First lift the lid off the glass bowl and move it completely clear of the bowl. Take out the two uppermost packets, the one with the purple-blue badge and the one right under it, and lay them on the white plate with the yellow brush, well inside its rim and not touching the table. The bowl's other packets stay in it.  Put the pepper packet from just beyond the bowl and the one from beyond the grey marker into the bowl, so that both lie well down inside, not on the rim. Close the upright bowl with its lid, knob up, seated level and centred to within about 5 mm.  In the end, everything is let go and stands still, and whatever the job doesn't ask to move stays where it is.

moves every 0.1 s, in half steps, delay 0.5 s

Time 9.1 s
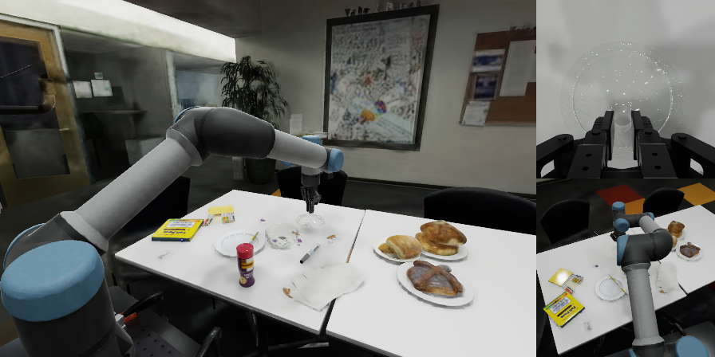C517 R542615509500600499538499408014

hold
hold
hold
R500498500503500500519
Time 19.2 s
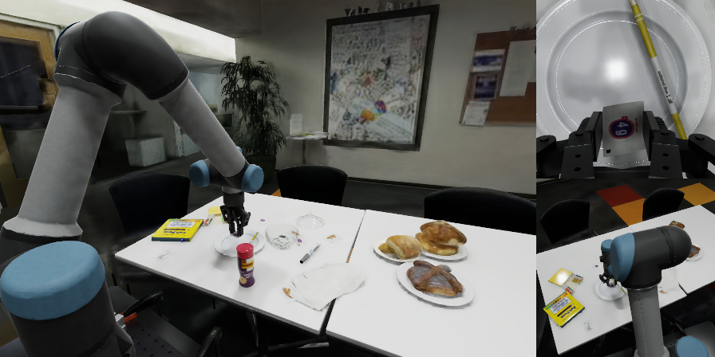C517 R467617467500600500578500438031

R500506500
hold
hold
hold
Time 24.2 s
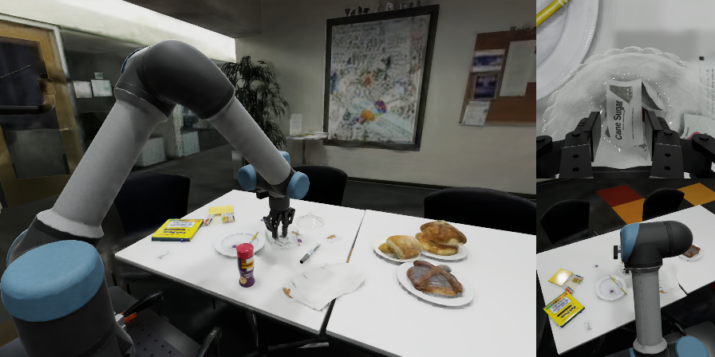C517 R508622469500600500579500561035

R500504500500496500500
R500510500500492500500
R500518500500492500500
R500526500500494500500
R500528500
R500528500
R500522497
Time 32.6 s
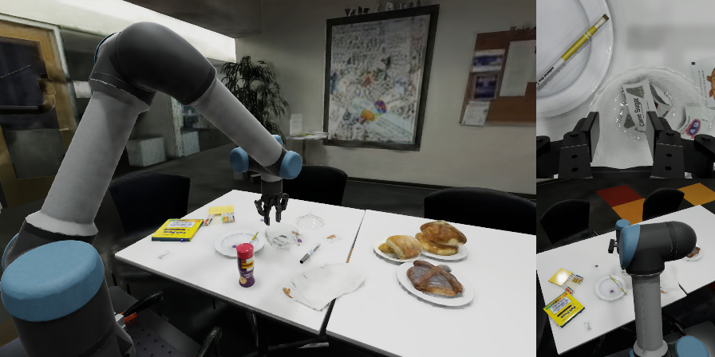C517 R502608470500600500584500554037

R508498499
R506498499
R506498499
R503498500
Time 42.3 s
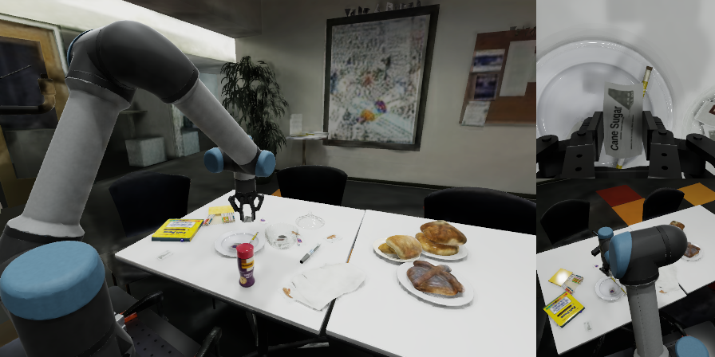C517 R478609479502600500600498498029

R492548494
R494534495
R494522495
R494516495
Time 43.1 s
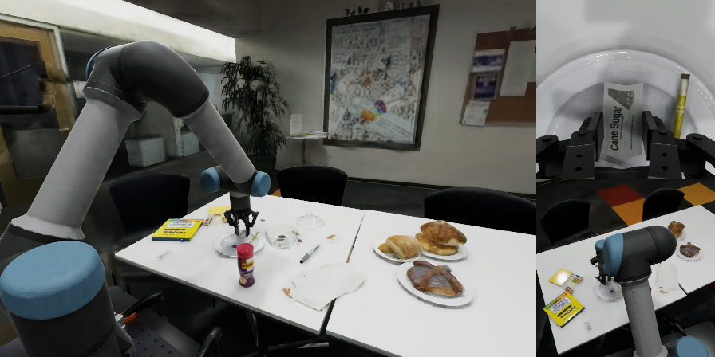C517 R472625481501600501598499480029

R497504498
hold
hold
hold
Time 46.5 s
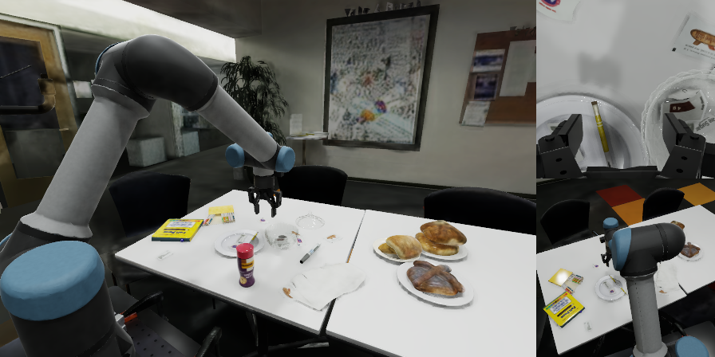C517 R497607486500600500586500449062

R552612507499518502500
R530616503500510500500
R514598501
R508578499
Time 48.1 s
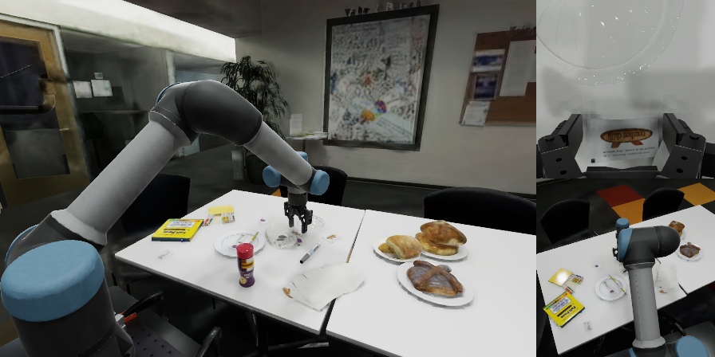C517 R526627491500600500563500422062

hold
R499498502
R497500500
R496500499500498500500
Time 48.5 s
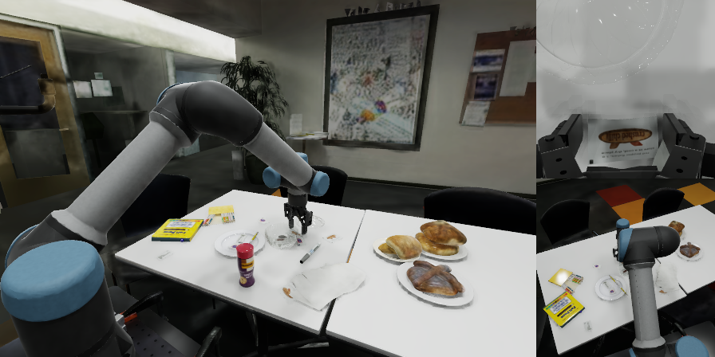C517 R526628490500600500562500422062

R494502498
R494504498
R496506499
R496508502
R498508503
R498510503
R496510502
R496508502
R496508502
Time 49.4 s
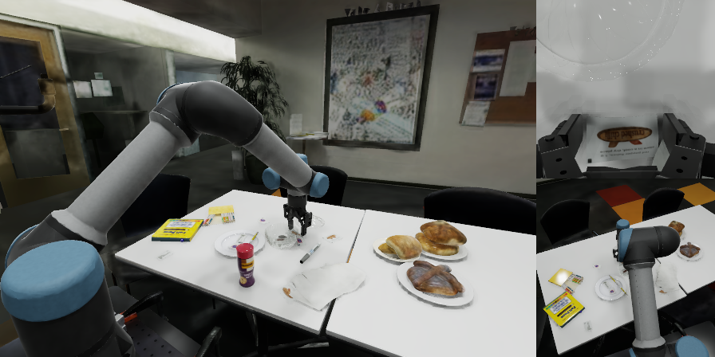C517 R526629490500600500563500422062

R496506502
R496506502
R496506502
R496506502
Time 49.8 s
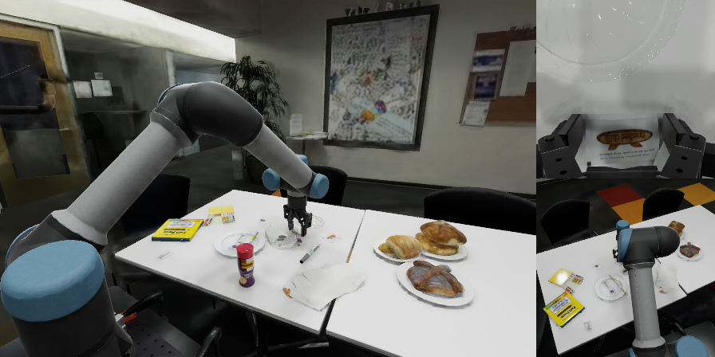C517 R526630490500600500563500422062

R496504502499498502494
R496502502499498502494
R496500502499498502489
R496500502500498500489
R496498499500498500488
R492492497500498500489
R491494498500498500490
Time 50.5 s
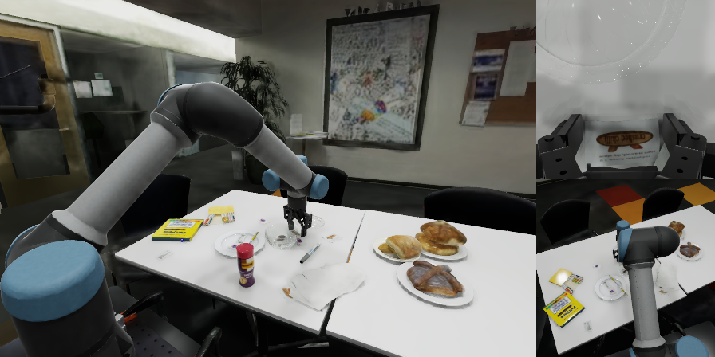C517 R526630490500600500563500422062

R491494498499498502490
R493494500500498500490
R494494501
R500500500
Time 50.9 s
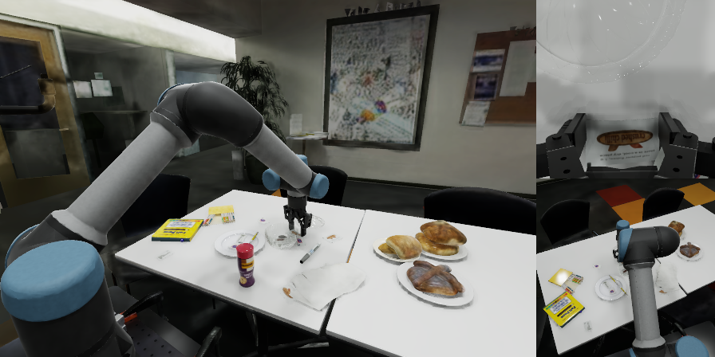C517 R526630490500600500563500422054

hold
R500498500
R498496499
R498496499
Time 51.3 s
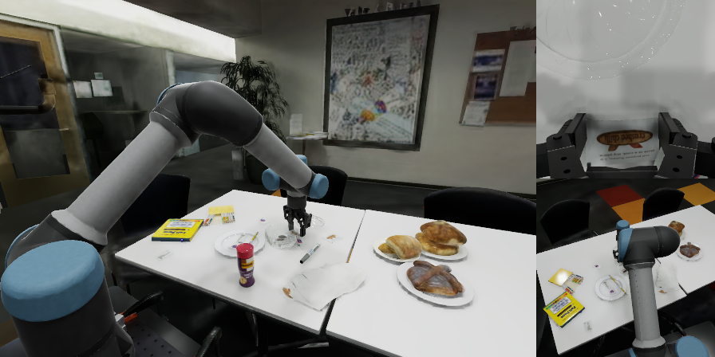C517 R525630489500600500563500423054

R498496499
R498496499
R498496499
R498496499
R498496499
R498496499
R498496499
R498496499
R497494510
R496492519
R495472524
R494454525
R496418519
R496386515
R492372501500502500490
R486368489
R467394458500504500490
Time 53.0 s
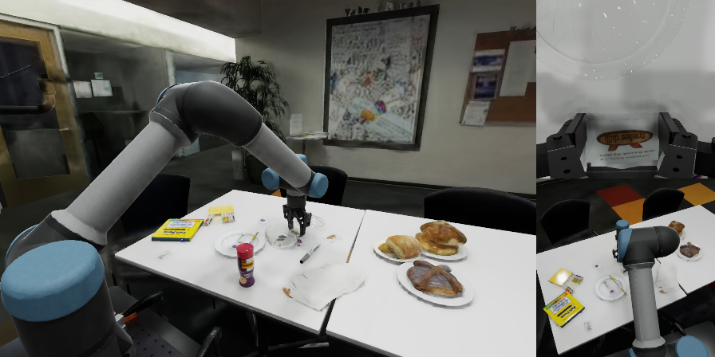C517 R525629490500600500564500423054

R448420429500506500490
R435448404500508500490
R425468387500510500490
R432494397501510498490
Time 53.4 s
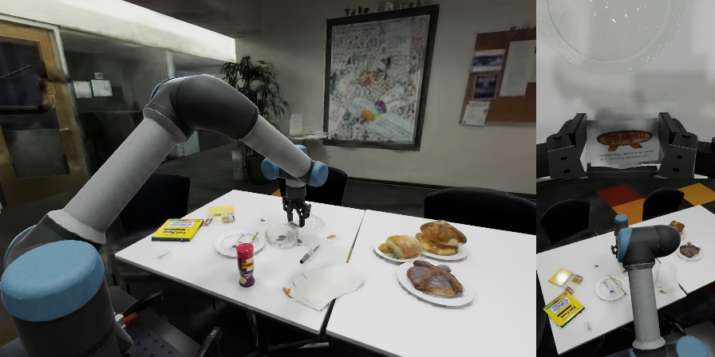C517 R525619491500600499563500423054

R441516411501508498490
R461526439
R476528462
R487520480
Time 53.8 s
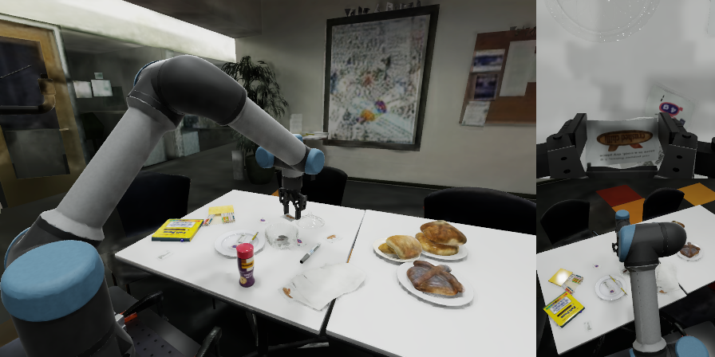C517 R520610486499600499562500422054

R494510491
R498502496
hold
R500496500
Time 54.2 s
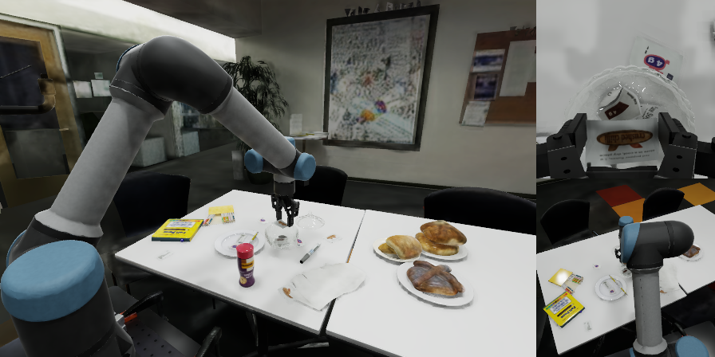C517 R512611473499600499559500419054

R502494501
R502494501
R502494501
R502496501
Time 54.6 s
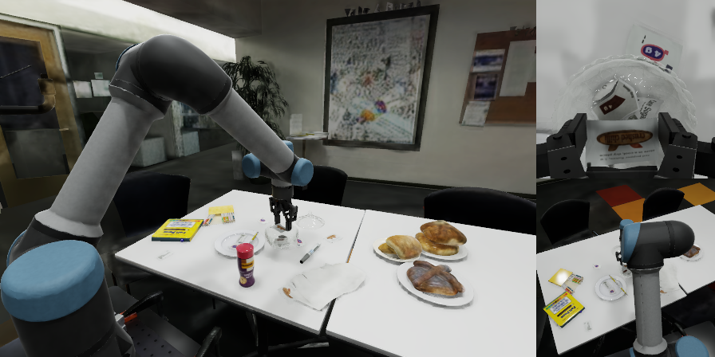C517 R511613471499600499559500419054

hold
hold
hold
hold
R500512500
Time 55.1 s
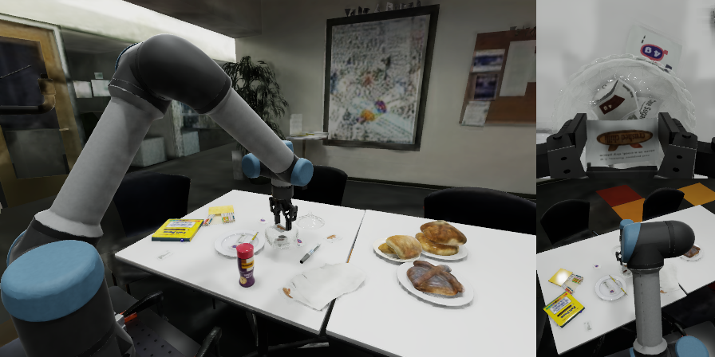C517 R511613471500600499559500419054

R503522500
R503542500
R501562498
R500564497
R497562498
R497548498
R497534498
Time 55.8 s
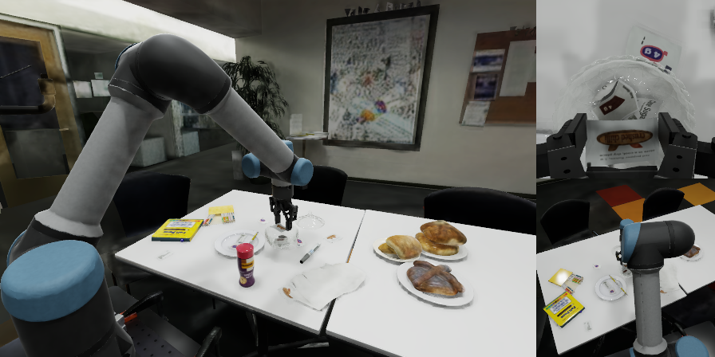C517 R511613471500600500558500419054

R497524498
R497518498
R495514496
R495514496
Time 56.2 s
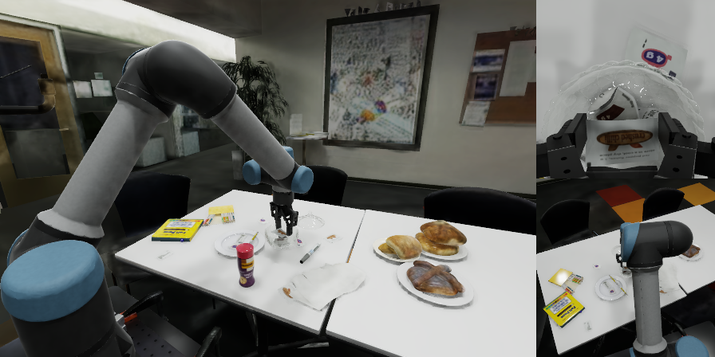C517 R512619472500600500558500419054

R495512496
R497508498
R498506499
hold
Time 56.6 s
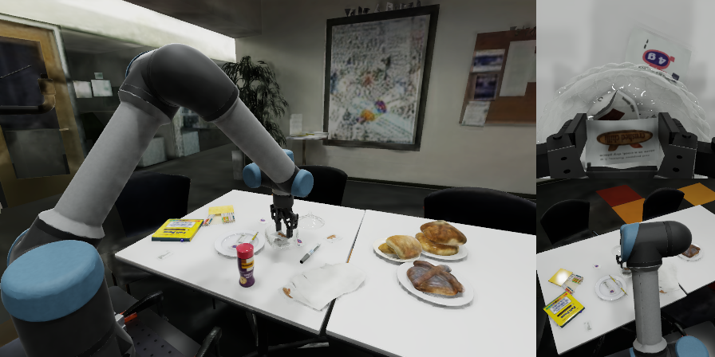C517 R512621472500600500558500419054

hold
hold
hold
hold
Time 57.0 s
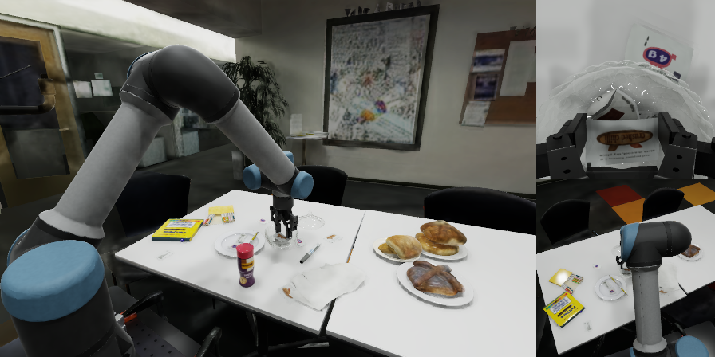C517 R511623471500600500558500419054

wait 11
R500496500500500500514
R500496500500500500506
R500498500500500500506
R500498500500500500506
hold
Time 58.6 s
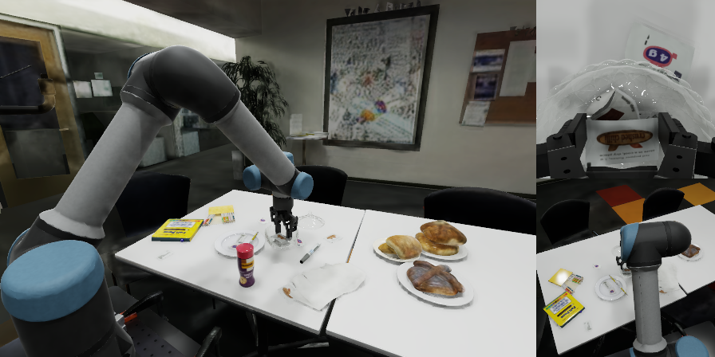C517 R511623471500600499559500419054

hold
hold
hold
hold
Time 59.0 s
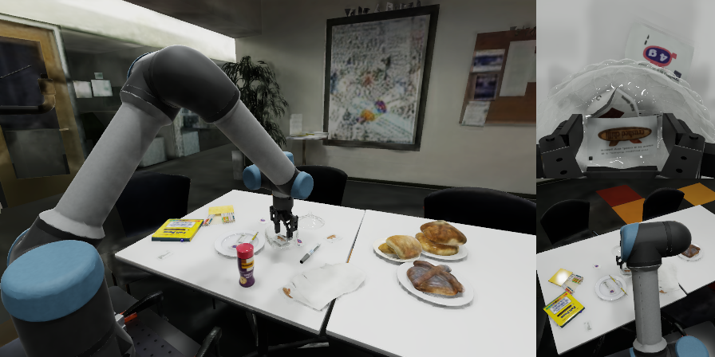C517 R511623471500600499559500419061

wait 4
R500490500
R500480500
R504450501
R509422502
R532410504500502500506
R557408507500502500506
R600428513500504500506
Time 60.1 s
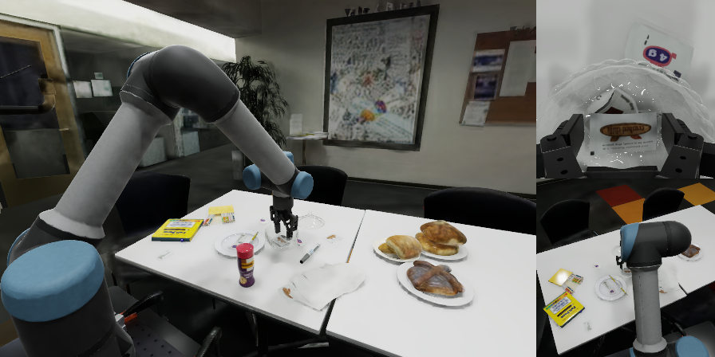C517 R511623471500600499559500419060

R638452516500506500506
R670472520500506500489
R690490519500508500489
R693516519499508502489
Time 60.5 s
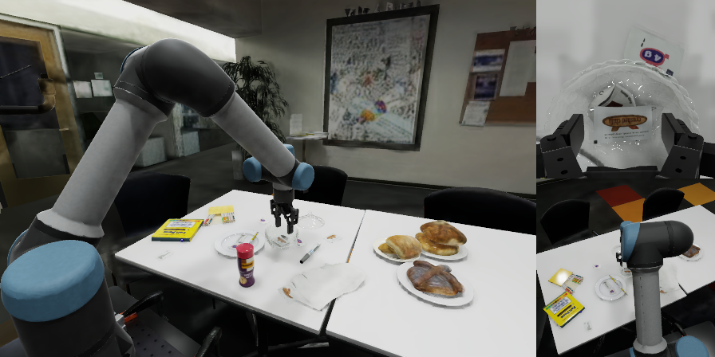C517 R512615472500600499558500419060

R690536519499508502490
R659572514499506502500
R632600511
R588614506
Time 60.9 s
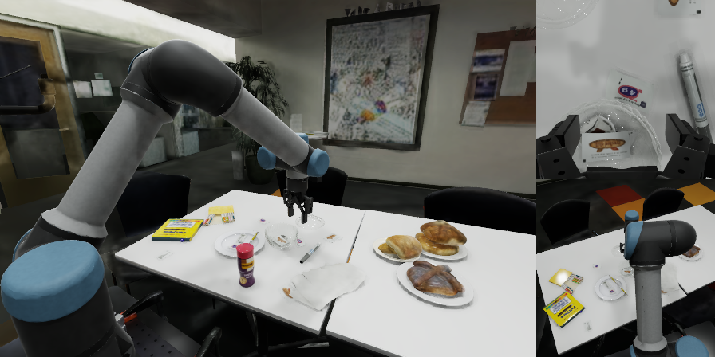C517 R527607474500600500557500418065

R556618502
R531600498
R517582498
R510558497
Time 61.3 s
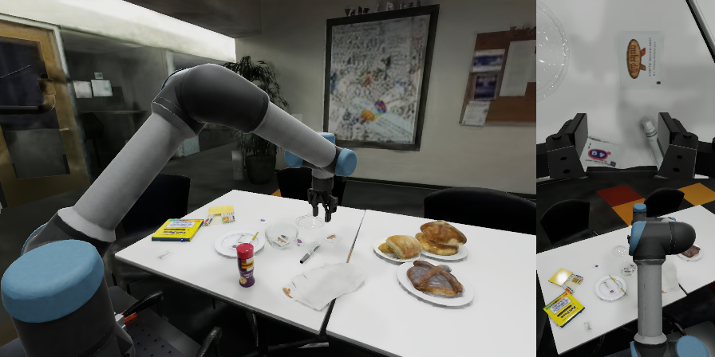C517 R549610477500600500554500416054

R504540498
R502526497
R501518498
R500514497
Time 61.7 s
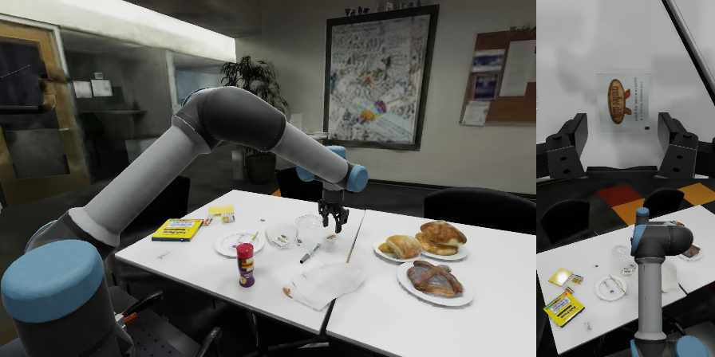C517 R557620477500600500554500416054

R500512497
R500508497
R501504498
hold
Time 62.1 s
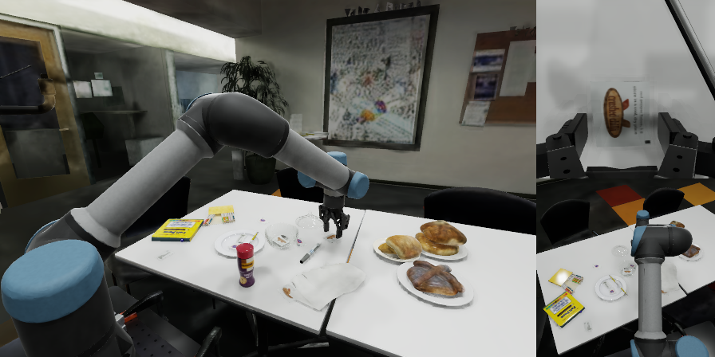C517 R558626477500600500554500416054

hold
hold
hold
hold
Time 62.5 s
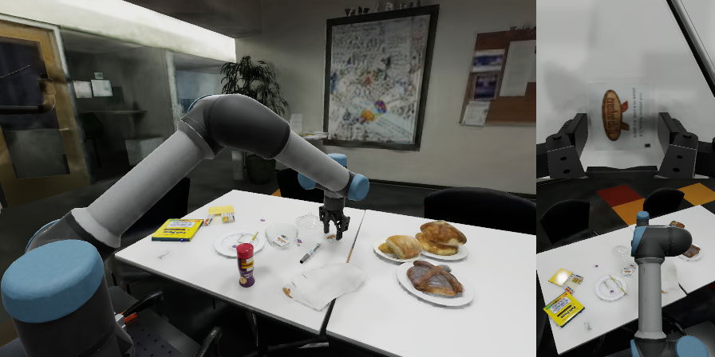C517 R558628477500600499554500416054

R499498502500498500500
R499500504500494500500
R498500506500492500500
R498504506500494500500
R496508505
R498512503
R496514502
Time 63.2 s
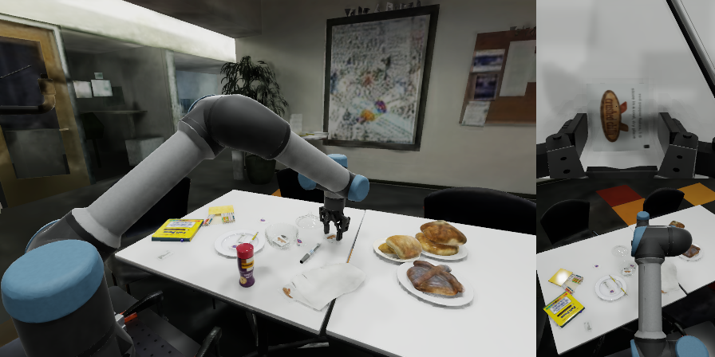C517 R558628477499600499554500416054

R498512503
R498512503
R498510503
R498510503
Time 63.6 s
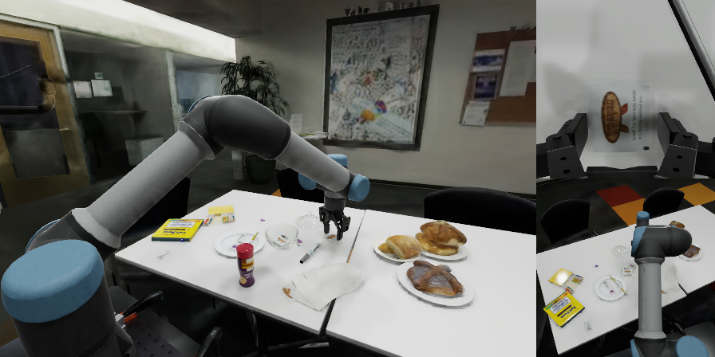C517 R559628477499600499556500417054

R498508503
R498508503
R498508503
R498508503
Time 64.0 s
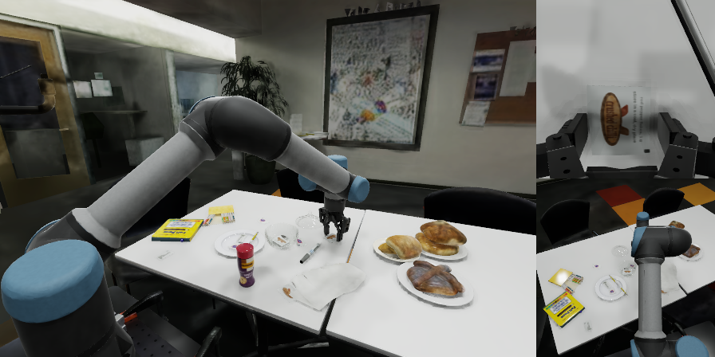C517 R559629477499600499556500417054

R498508503500500500494
R498506503500500500494
R496504502500500500489
R496504502500500500489
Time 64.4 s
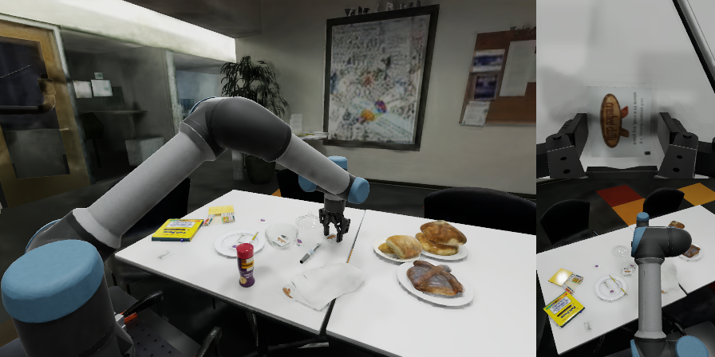C517 R559630477499600499556500417054

R494500501500500500489
R491496498500500500489
R491496498500500500491
R493496500500500500492
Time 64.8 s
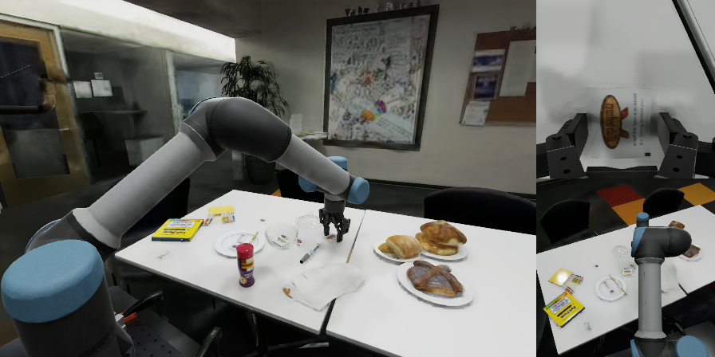C517 R559630477499600499556500417052

R493496500500500500492
R494496501
R500500500
hold
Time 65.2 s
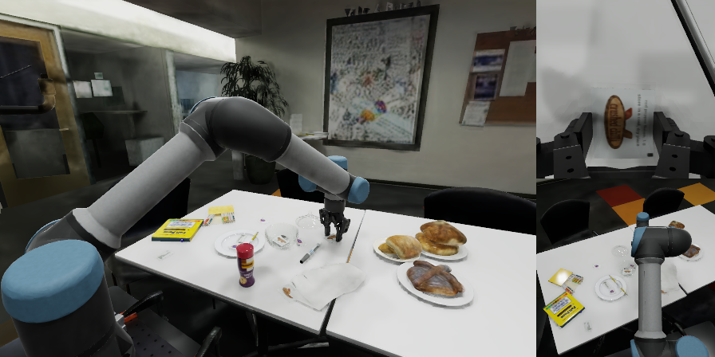C517 R559630477500600500556500417046

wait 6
R500490500500500500460
R500482500
R498454499
R497428500
R480398497
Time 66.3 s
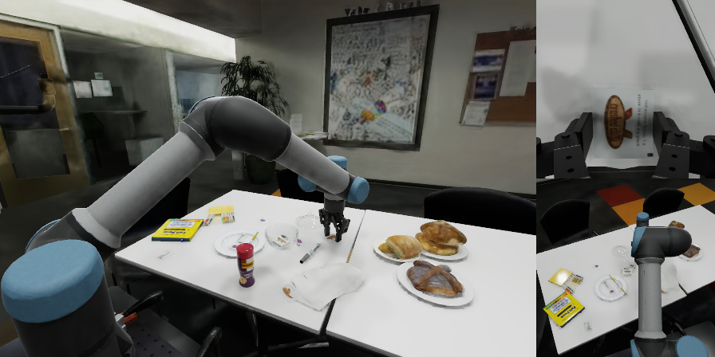C517 R559630477500600499556500417046

R461376496
R423382490
R389394485
R356424480
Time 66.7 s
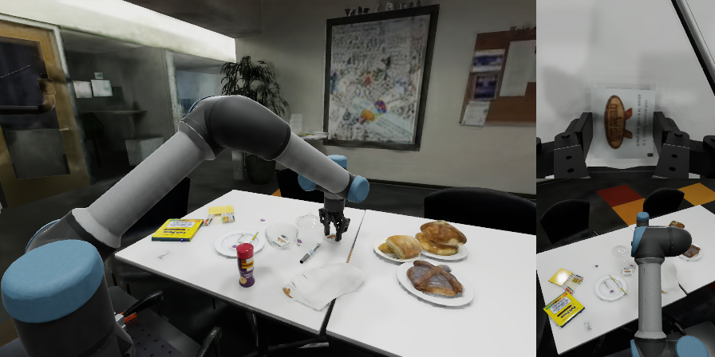C517 R558628477499600499556500417046

R331450476
R319472472
R312484472
R323492473
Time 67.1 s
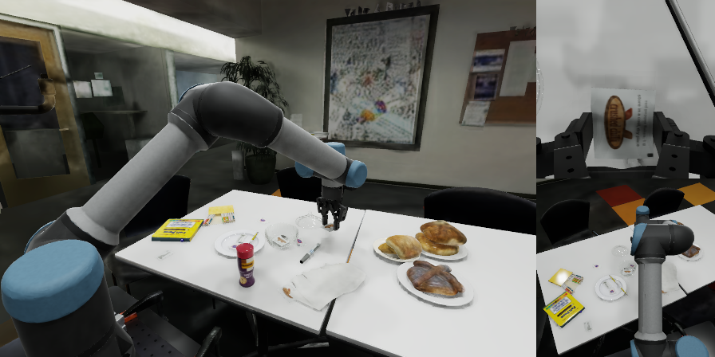C517 R554616476500600499556500417046

R336496475
R368510479
R395526484
R428530489
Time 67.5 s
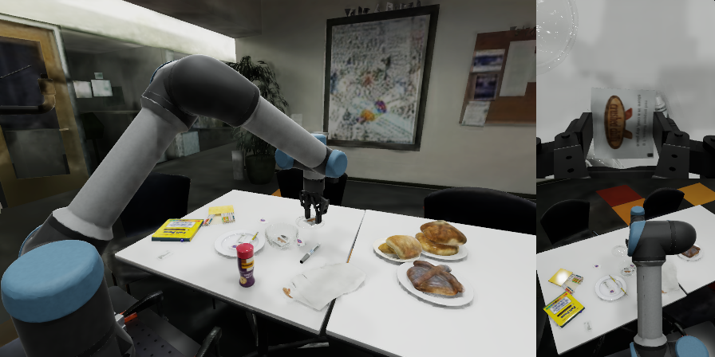C517 R539609474499600499556500417046

R455532494
R475524496
R486514499
R493508500
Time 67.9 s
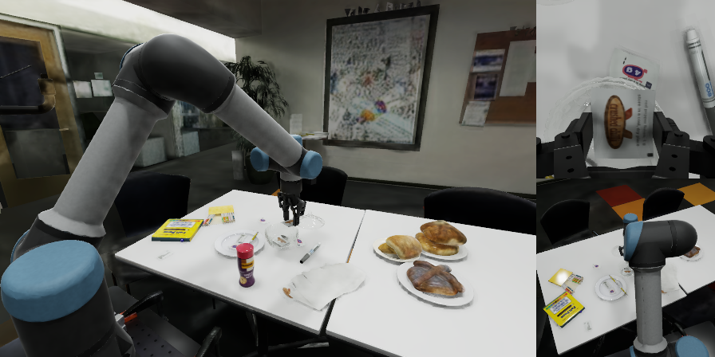C517 R518608471499600499556500417046

R496506499
R496506499
R496504499
R496504499
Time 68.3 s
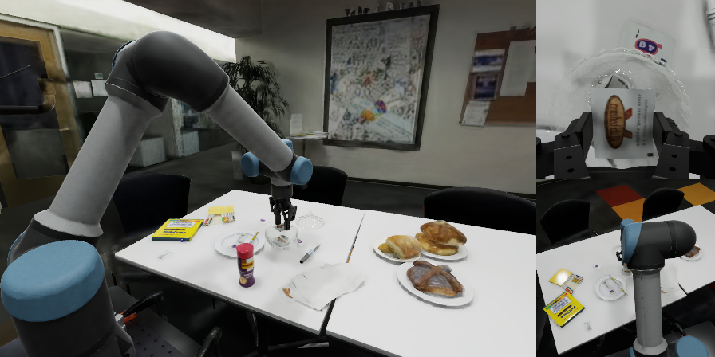C517 R510612470500600500556500417046

R496504499
hold
hold
hold
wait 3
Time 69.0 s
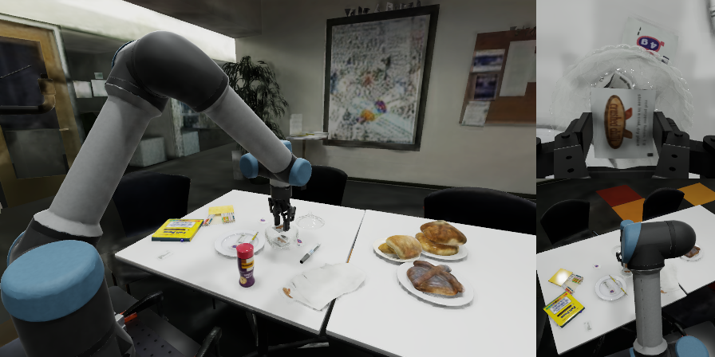C517 R509613470500600500556500417046

R502508501
R502518501
R502536501
R502552501
R500552500
R500548500
R500534500
R500522500
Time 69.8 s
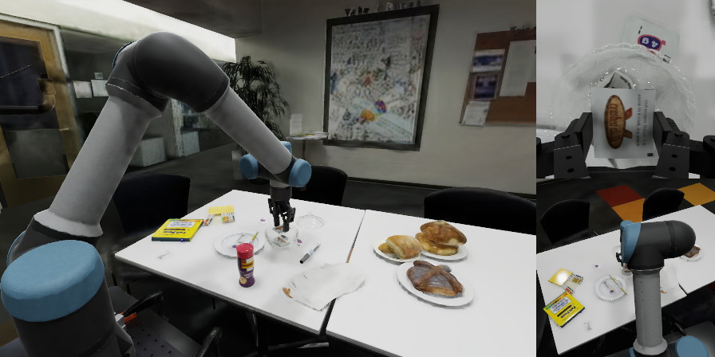C517 R509614470500600499556500417046

R500512500
R500506500
hold
hold
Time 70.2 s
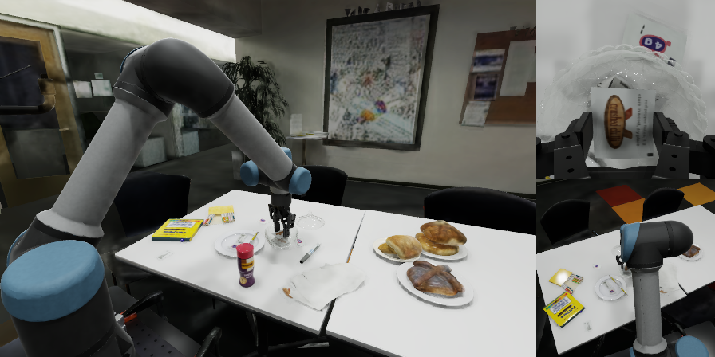C517 R509619470500600499556500417046

hold
hold
hold
hold
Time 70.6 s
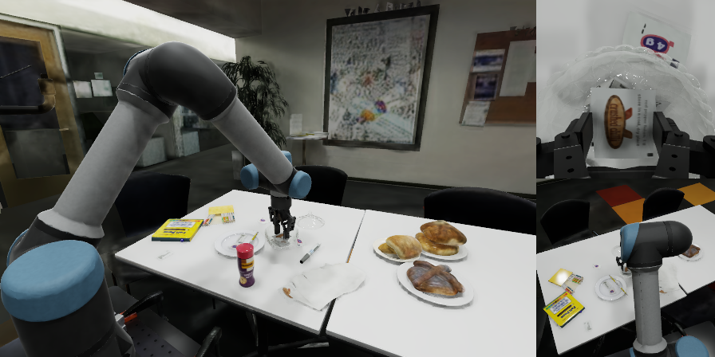C517 R509622470500600499556500417046

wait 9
R500498500500500500514
R500498500500500500507
R500498500500500500507
R500500500500500500507
R500500500
hold
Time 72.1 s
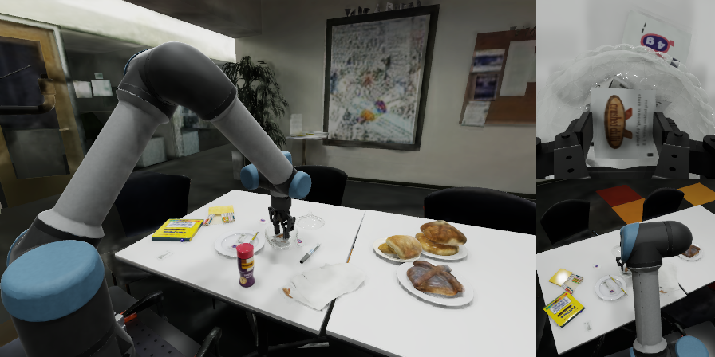C517 R509622470499600499556500417046

hold
hold
hold
hold
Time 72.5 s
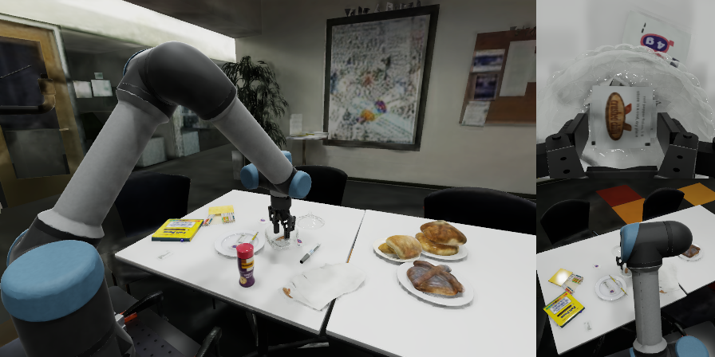C517 R509622470499600499556500417053

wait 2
R500490500
R500478500
R503446502
R506418505
R521406526501500498480
R537402545501500498480
R566424579501500498480
R590448610
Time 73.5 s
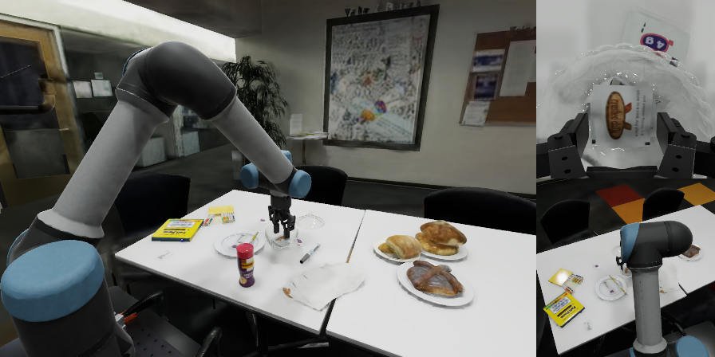C517 R509621470499600499556500417053

R610470634500500500494
R623488649
R623498649
R618502646
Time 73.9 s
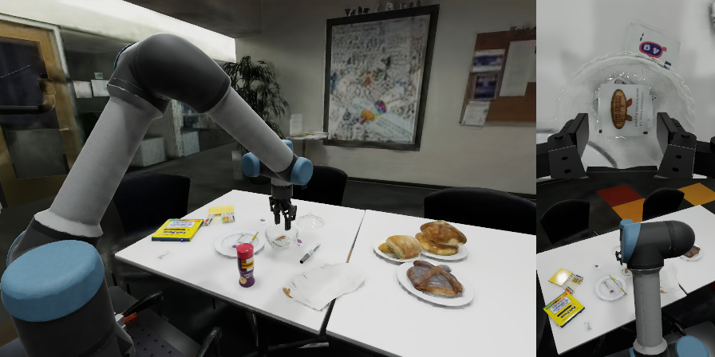C517 R510613471499600499556500417053

R603506627
R589508611
R568508583
R549510561
